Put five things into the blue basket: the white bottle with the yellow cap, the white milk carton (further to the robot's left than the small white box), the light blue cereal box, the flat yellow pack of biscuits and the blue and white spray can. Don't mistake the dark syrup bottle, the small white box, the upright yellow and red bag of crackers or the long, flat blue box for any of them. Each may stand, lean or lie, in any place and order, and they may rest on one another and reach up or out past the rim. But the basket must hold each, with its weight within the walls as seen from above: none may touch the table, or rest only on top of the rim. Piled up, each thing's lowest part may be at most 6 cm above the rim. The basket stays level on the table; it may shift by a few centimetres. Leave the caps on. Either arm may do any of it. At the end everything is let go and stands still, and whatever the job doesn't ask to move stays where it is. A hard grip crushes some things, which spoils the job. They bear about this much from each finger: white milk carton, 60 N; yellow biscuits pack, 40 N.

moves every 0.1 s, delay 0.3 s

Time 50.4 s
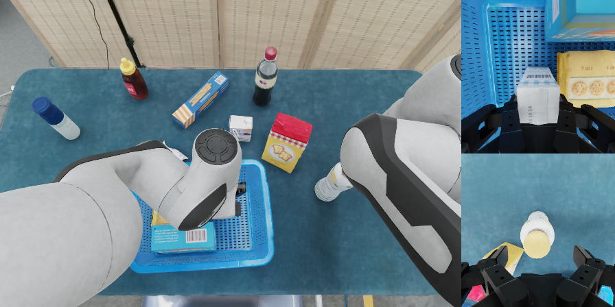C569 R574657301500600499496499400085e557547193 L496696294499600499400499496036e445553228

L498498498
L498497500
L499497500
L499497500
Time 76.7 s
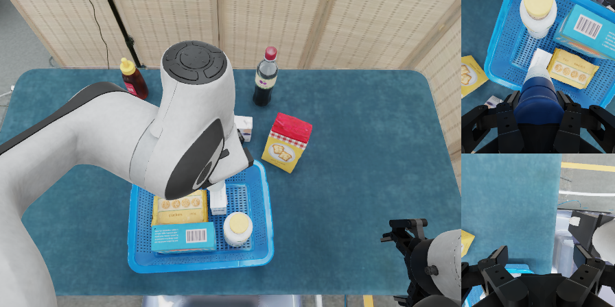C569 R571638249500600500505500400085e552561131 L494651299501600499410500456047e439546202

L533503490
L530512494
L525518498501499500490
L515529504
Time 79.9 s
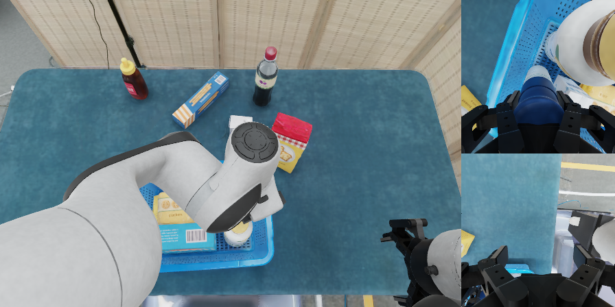C569 R571638249500600500505500400085e552561131 L511683292500600500410500457047e446551221

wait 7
L499500499499500500521
L499501499499500500521
L499500499499500500521
L499501499499500501514
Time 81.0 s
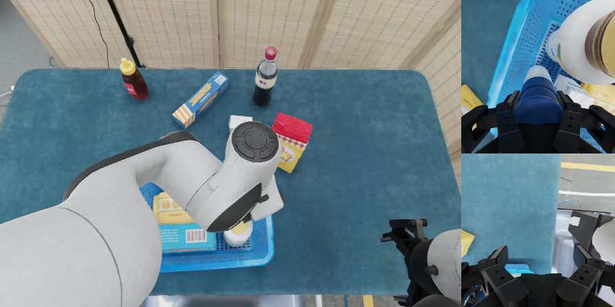C569 R571638249500600500505500400085e552561131 L511683292500600500410500457047e446551221

L499490499
L498480498
L499466498
L499456497
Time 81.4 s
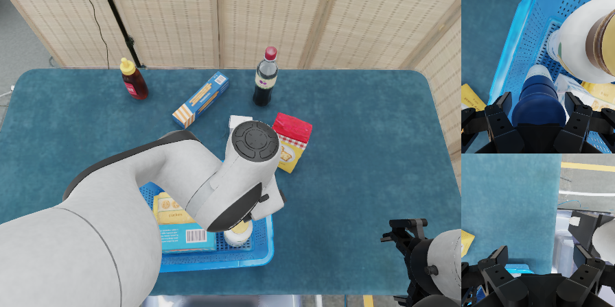C569 R571638249500600500505500400085e552561131 L511682292500600501410501457068e446551221

L497450494
L495449491
L488449486498502499517
L482451483498502499517
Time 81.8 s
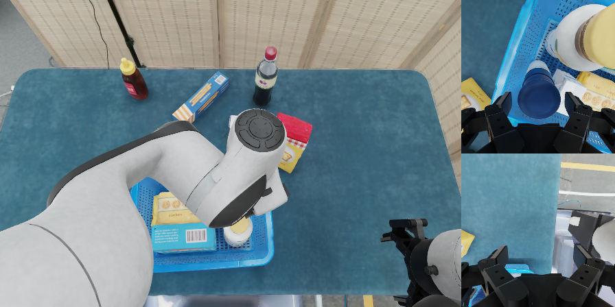C569 R571638249500600500505500400085e552561131 L511673293499600501410500456068e445549216

L474453481498502499513
L468455479
L466463478
L467471477
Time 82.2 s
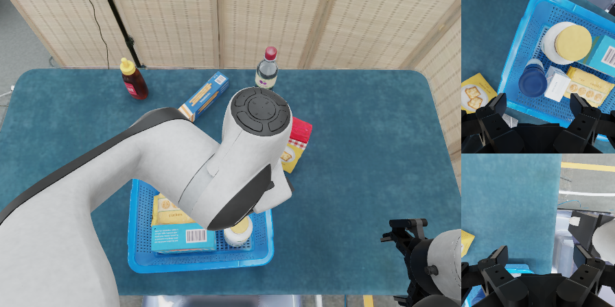C569 R571638249500600500505500400085e552561131 L508657291499600501410499456083e442547204

L473482479
L478489482
L486497486
L491503490
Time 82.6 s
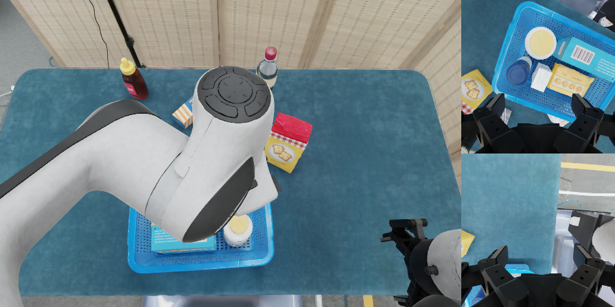C569 R571638249500600500505500400085e552561131 L500644288498600501410499456085e437546192

L495506492498501498500
L497507493498501498500
L498507494498501498500
L498506494498501498500
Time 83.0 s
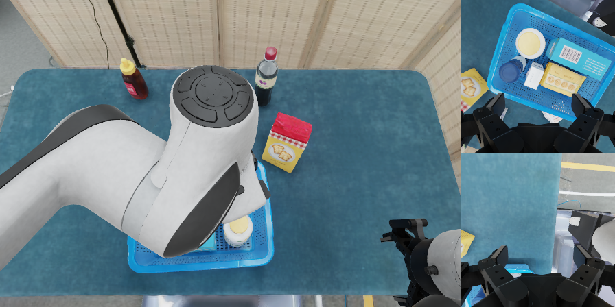C569 R571638249500600500505500400085e552561131 L496640285498600502410499456085e435546186

L498505496
L498503498
hold
hold
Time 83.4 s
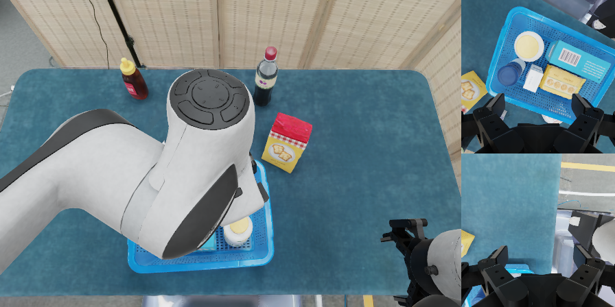C569 R571638249500600500505500400085e552561131 L496641284499600500410499457085e435546185

hold
hold
hold
hold
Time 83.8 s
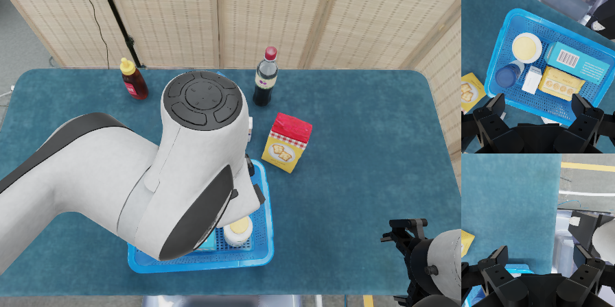C569 R571638249500600500505500400085e552561131 L495642283500600500410500457085e435546185

hold
hold
hold
hold
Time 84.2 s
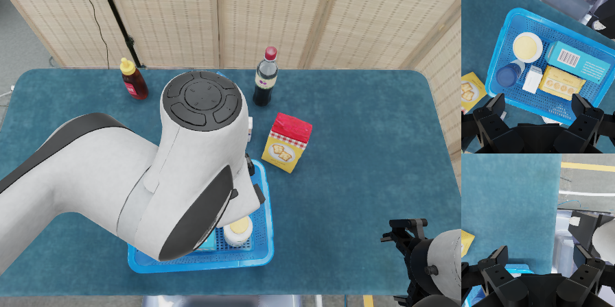C569 R571638249500600500505500400085e552561131 L495642284500600500410500457085e435546185

hold
hold
hold
hold
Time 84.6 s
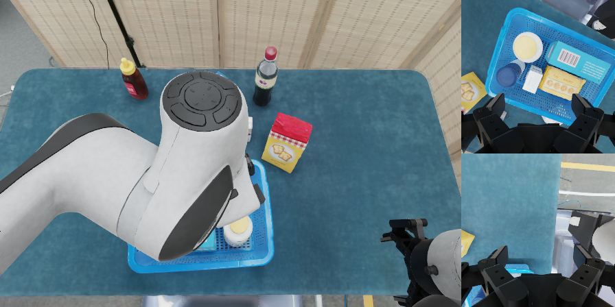C569 R571638249500600500505500400085e552561131 L495642284500600500410500457085e435546185

hold
hold
hold
hold
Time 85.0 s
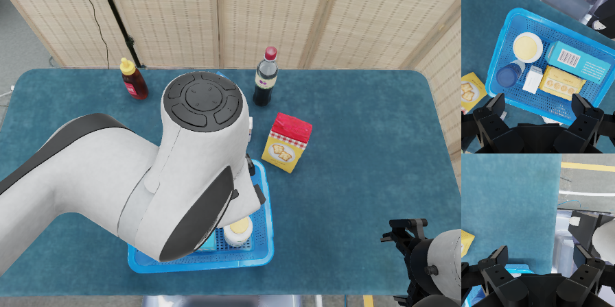C569 R571638249500600500505500400085e552561131 L495642284500600500410500457085e435546185

done
